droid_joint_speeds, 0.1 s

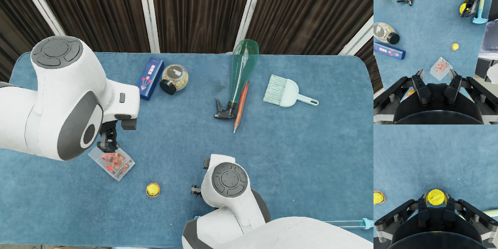R joints 23 7 3 -161 -2 168 -12, 331 -79 27, 1 0 -100, -7 -100 0, 45. L joints -8 -12 1 -142 0 130 32, 447 196 222, -1 0 -100, -99 -10 1, 70. Camera 242 -3 844, 36 3 -93, 10 -100 1

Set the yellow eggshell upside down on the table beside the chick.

[0.01, -0.44, 0.01, -0.02, 0.10, -0.43, -0.07, 0.95, 0.00, 0.00, 0.00, 0.00, 0.00, 0.00, 0.00, 0.18]
